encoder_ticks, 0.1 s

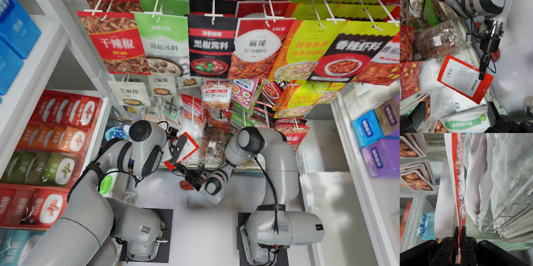R joints 2 74 28 -129 141 92 -124, 350 184 95, 58 81 -1, 0 -1 -100, 5. L joints -17 -51 -3 -170 -5 136 99, 327 161 411, 27 -13 -95, -87 40 -30, 90. Camera -37 23 1277, 45 1 -89, 4 -100 1
2072,2892,2365,577,3657,3096,633,5,1855,1467,2016,113,1991,3600,3171,90

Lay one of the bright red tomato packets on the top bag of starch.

2069,2890,2366,576,3660,3103,639,0,1855,1467,2016,113,1991,3600,3171,90
